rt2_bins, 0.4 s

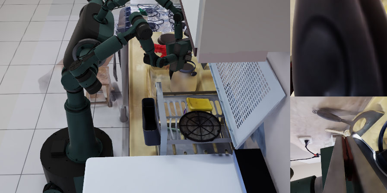R 710 -15 177, 64 72 -28, -18 -22 -96, 0. L 674 45 58, 7 -24 -97, 93 36 -2, 59. Base. Head 20 49. Camera 379 -1678 1270, 4 76 -64, 100 -5 0

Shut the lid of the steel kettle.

0 133 115 115 127 130 127 255 128 128 128 128 128 128 198 128 128 128 128 128
